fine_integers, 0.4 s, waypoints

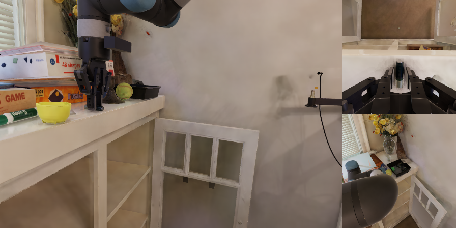R 642 -234 22, -1 0 -100, 25 97 0, 21. Camera 458 325 103, -2 -98 -18, -100 1 6
64176,-23352,2239,-3915,-31086,57,2078

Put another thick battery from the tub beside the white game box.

54678,-27472,12556,-3946,-31102,68,2073
